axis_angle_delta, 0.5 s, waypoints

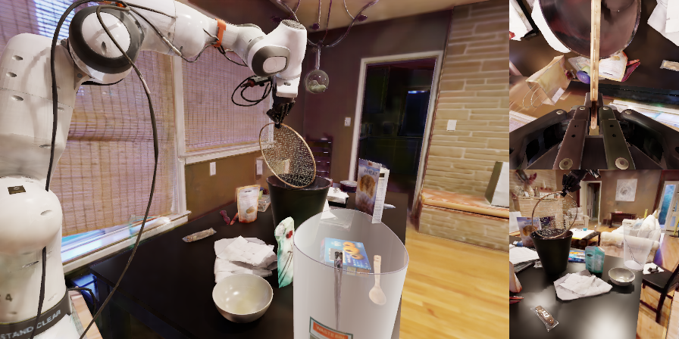R 736 -1 510, 42 46 -79, -90 11 -41, 8. Camera -6 -596 531, 71 68 -20, 70 -72 2

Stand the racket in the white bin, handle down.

position: -11.3 -1.9 18.9; rotation: -0.39 -0.64 -0.66 2.5; gripper: 0.0
